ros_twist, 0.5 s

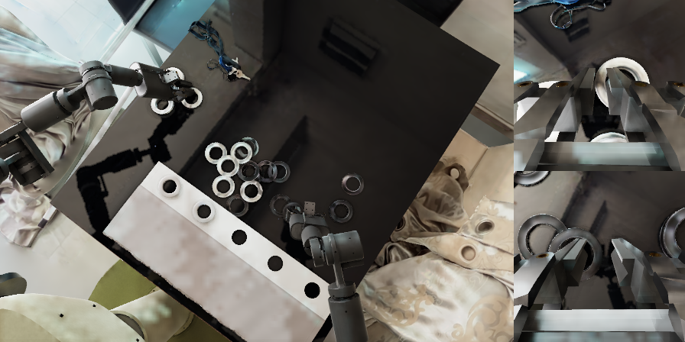R 534 -193 17, 30 16 -94, 47 -88 0, 29. L 642 311 22, 47 -30 -83, -54 -84 0, 12. Camera 365 -145 1202, 16 11 -98, 58 -82 0

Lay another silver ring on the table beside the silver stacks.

right_twist: {linear: {x: -0.001, y: 0.000, z: 0.001}, angular: {x: 0.00, y: 0.00, z: -0.01}}
right_gripper: {position: 0.024}
left_twist: {linear: {x: 0.000, y: 0.000, z: -0.001}, angular: {x: 0.00, y: 0.01, z: 0.00}}
left_gripper: {position: 0.030}
